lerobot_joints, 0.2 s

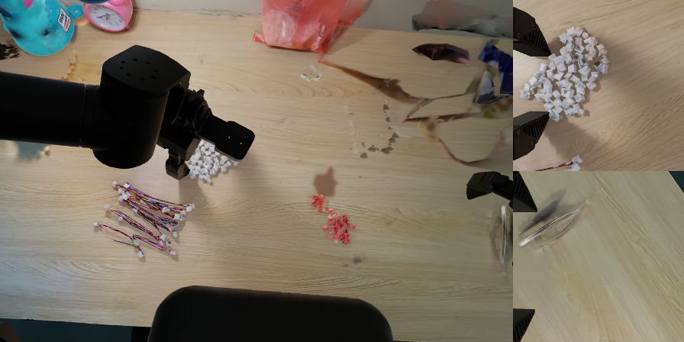R joints -28 -103 56 -116 22 -32 55, 265 -424 55, 0 0 -100, 55 84 0, 108. L joints 87 140 63 -122 20 55 -50, 346 118 9, 0 -1 -100, -91 42 0, 69. Camera 150 13 868, 19 -2 -98, 7 -100 3
{"right_j1.pos": -28.2, "right_j2.pos": -103.2, "right_j3.pos": 56.4, "right_j4.pos": -116.1, "right_j5.pos": 22.1, "right_j6.pos": -31.6, "right_j7.pos": 54.7, "right_grip.pos": 100, "left_j1.pos": 86.9, "left_j2.pos": 139.9, "left_j3.pos": 63.4, "left_j4.pos": -122.1, "left_j5.pos": 20.3, "left_j6.pos": 54.6, "left_j7.pos": -49.6, "left_grip.pos": 64}

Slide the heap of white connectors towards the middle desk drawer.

{"right_j1.pos": -28.2, "right_j2.pos": -103.2, "right_j3.pos": 56.4, "right_j4.pos": -116.1, "right_j5.pos": 22.1, "right_j6.pos": -31.6, "right_j7.pos": 54.7, "right_grip.pos": 100, "left_j1.pos": 85.2, "left_j2.pos": 144.3, "left_j3.pos": 60.7, "left_j4.pos": -120.2, "left_j5.pos": 16.6, "left_j6.pos": 48.3, "left_j7.pos": -52.4, "left_grip.pos": 64}
